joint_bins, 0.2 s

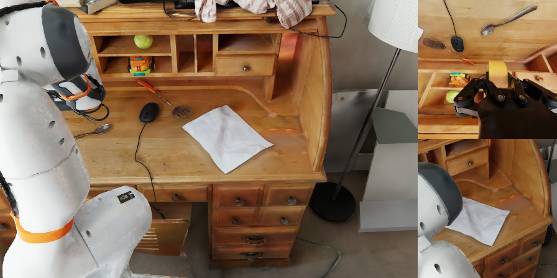R joints 43 14 -25 -124 -94 174 106, 606 258 222, 69 7 -72, -11 99 -1, 48. Camera -277 -248 957, 68 6 -73, 9 -100 0

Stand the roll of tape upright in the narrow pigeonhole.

130 128 125 128 129 129 128 26
